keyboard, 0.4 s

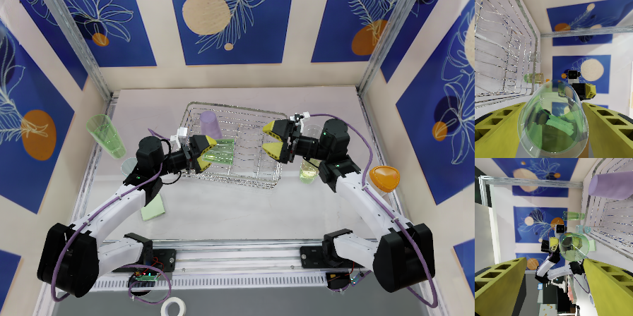R 72 647 460, -95 4 29, 5 100 2, 79. L -84 703 456, 91 12 41, 13 -99 1, 74. Camera 950, -1 85 52, 100 1 0

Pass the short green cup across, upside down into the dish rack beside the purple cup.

R> z14 L> a22 f10 w23 i6 e6 j23 x41
